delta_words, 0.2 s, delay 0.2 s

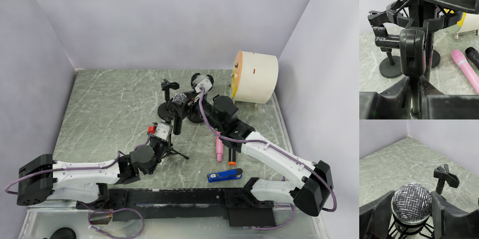R 12 628 470, -73 2 68, 68 0 73, 52. L -23 719 401, 38 -2 92, 92 1 -38, 9. Camera 961, 2 86 52, 100 -2 0

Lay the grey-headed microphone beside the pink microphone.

R right 2 up 30 away 3 tipaway 0 close 41 L tipaway 0 close 9
